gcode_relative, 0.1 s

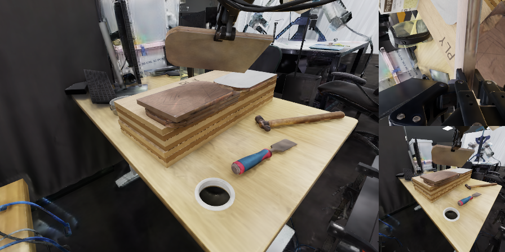R 500 169 327, 69 -41 -60, -42 45 -79, 15. Camera 164 513 357, 70 -51 -50, -61 -79 -4

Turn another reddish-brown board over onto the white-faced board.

G91 G1 X6.2 Y-5.1 Z6.7 A2.6 B2.2 C-2.5 S0.0
